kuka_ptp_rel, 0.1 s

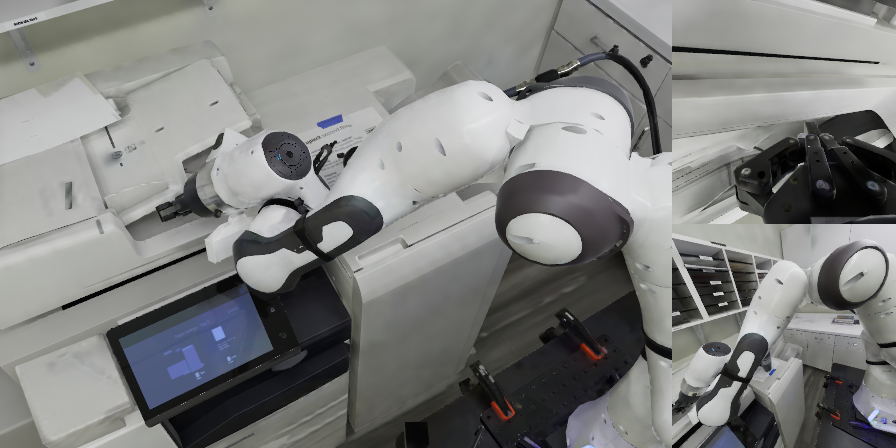R joints 30 33 3 -107 1 185 23, 668 442 115, 55 40 -73, -22 92 34, 0. Camera -8 529 955, 49 -30 -82, -53 -85 0

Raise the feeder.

PTP_REL {A1 -0.49, A2 -0.28, A3 0.34, A4 0.73, A5 0.02, A6 -0.46, A7 -0.25}
GRIP(0.6)
